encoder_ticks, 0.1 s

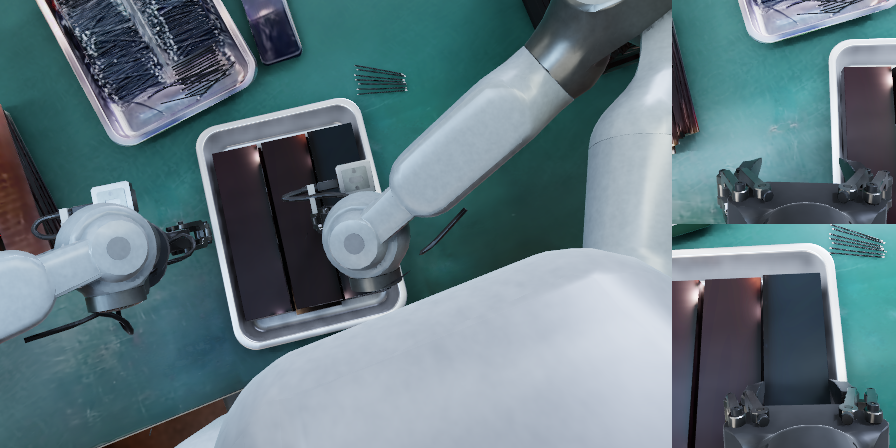R joints -154 -58 80 128 146 31 66, 294 -102 53, 29 -4 -96, -14 -99 0, 72. L joints 138 41 -79 -128 -145 12 -58, 331 157 125, 22 -3 -98, -14 -99 0, 88. Camera 119 -13 1048, 16 -6 -99, -36 -93 0
293,1383,2958,3504,3706,2403,2795,72,3618,2511,1154,596,399,2181,1388,88

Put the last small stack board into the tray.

293,1383,2958,3504,3706,2403,2795,85,3618,2511,1154,596,399,2181,1388,89
